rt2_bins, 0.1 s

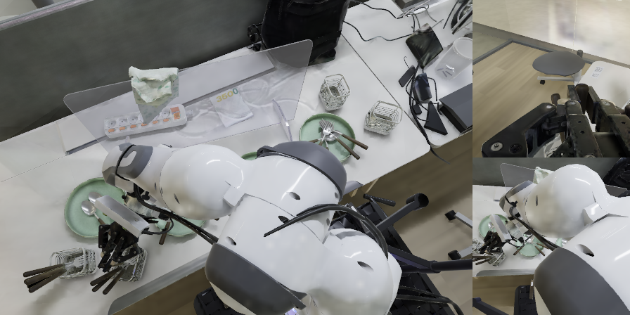R 325 456 223, -48 81 -32, 86 50 -3, 15. Camera 138 173 1039, 34 -17 -92, -45 -89 0

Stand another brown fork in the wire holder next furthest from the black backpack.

0 128 128 128 128 129 127 254
